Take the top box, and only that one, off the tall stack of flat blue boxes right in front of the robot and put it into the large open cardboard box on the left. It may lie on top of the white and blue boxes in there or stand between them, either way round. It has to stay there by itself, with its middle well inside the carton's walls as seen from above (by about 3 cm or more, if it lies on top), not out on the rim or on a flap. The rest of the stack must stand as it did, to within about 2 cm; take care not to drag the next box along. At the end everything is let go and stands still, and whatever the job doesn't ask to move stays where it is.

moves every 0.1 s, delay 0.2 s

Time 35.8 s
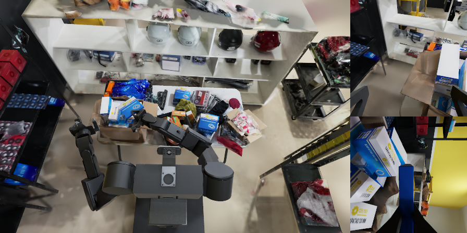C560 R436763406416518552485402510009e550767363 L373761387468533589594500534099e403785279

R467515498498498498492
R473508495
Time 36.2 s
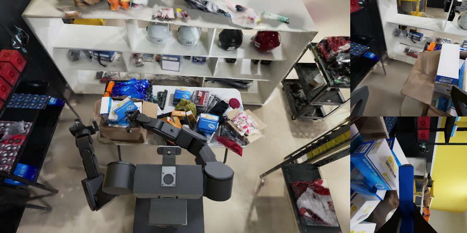C560 R427767406416521550483402511009e543765364 L373761387468533589594500534099e403785279

R486513498e491494503
R489515497
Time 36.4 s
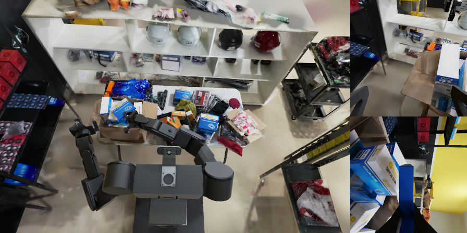C560 R426767406415518550486402510009e541764364 L373761387468533589594500534099e403785279

R491511498
R489508496
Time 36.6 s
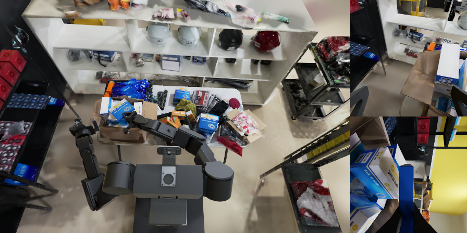C560 R425771406415519549484402510009e541764365 L373761387468533589594500534099e403785279

R487508494
R485508492e489496501
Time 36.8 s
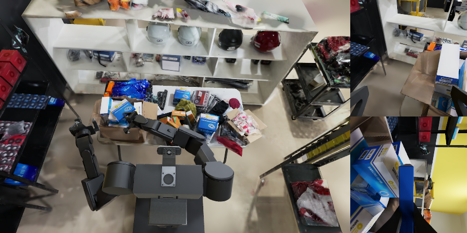C560 R425772408415519550484402510009e541763365 L373761387468533589594500534099e403785279

R486509492e490495502
R489507493
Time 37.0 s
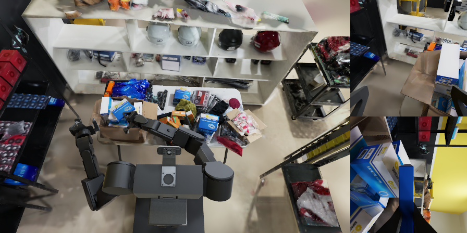C560 R424772407415518550485402510009e540763365 L373761387468533589594500534099e403785279

R492500497
R492500496
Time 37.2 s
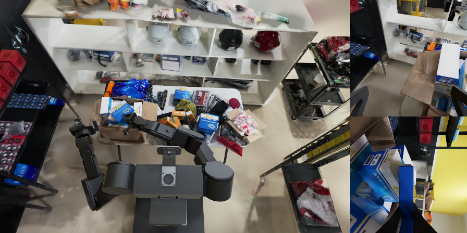C560 R423774406415519549484402510009e539763365 L373761387468533589594500534099e403785279

R492500496
R492500496
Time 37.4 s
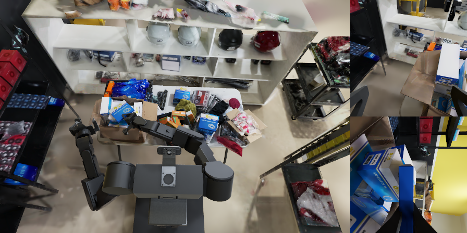C560 R423774406415519549484402510009e539762365 L373761387468533589594500534099e403785279

R492500496
R493500496
R496500497
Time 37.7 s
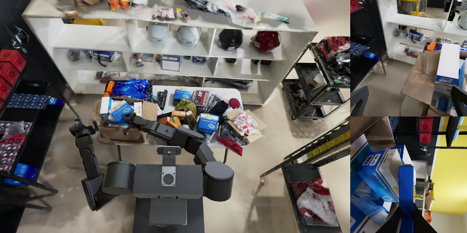C560 R422774406415519549484402510009e539762365 L373761387468533589594500534099e403785279

R498500498
hold
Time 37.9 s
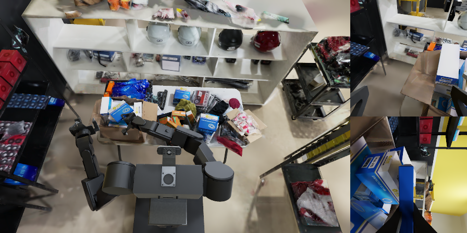C560 R421774406415519548484402510009e538762365 L373761387468533589594500534099e403785279

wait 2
R499502499500499500540
R499504499500499499540
